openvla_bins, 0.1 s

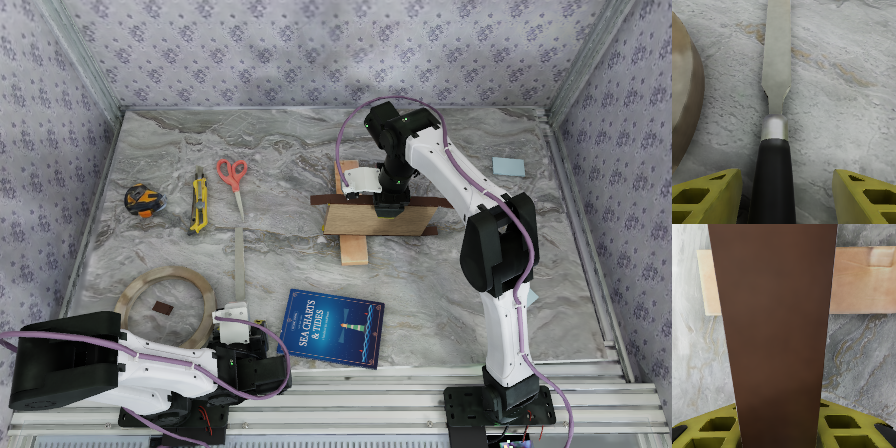R 98 -38 992, -13 49 86, -5 -87 49, 22. L -189 210 974, -7 -38 92, 99 -12 2, 44. Camera 971, 0 -49 -87

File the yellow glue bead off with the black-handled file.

128 128 128 128 128 128 0 127 129 129 128 126 129 122
